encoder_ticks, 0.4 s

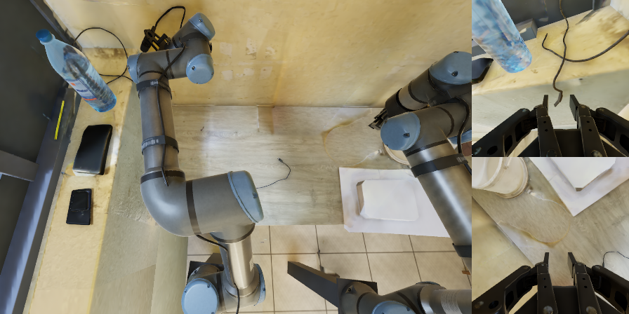R joints -69 -103 -77 -85 83 143, 631 -235 328, 12 -7 -99, -83 54 -14, 31. L joints -72 -124 -56 -92 142 -73, 666 602 347, -27 74 -62, 95 11 -28, 36. Camera 203 238 991, 34 1 -94, 11 -99 3
1262,871,1176,1080,2997,3675,31,1226,632,1410,1000,3667,1214,36

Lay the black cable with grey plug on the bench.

1262,871,1176,1080,2997,3675,32,1237,638,1386,1032,3668,1232,0
